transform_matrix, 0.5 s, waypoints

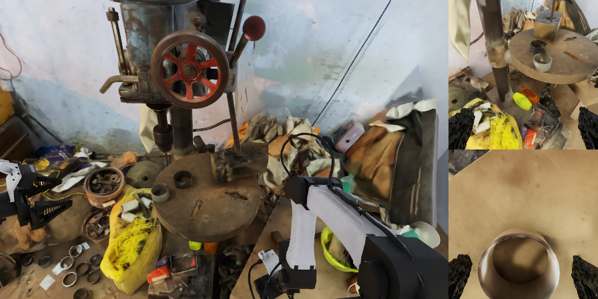R 246 -242 -246, 31 12 -94, 34 -94 -1, 91. L 361 335 131, 55 -78 -31, -82 -58 2, 94. Camera -80 -4 623, 77 -12 -63, -11 -99 6
right matrix: 0.886 0.344 0.309 0.246 0.322 -0.939 0.122 -0.242 0.332 -0.009 -0.943 -0.246; gripper: 0.091
left matrix: 0.191 -0.816 0.546 0.361 -0.245 -0.578 -0.778 0.335 0.950 0.015 -0.310 0.131; gripper: 0.094

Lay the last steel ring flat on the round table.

right matrix: 0.885 0.342 0.315 0.246 0.321 -0.940 0.117 -0.242 0.336 -0.002 -0.942 -0.246; gripper: 0.050
left matrix: 0.185 -0.818 0.545 0.360 -0.242 -0.575 -0.781 0.334 0.952 0.013 -0.304 0.132
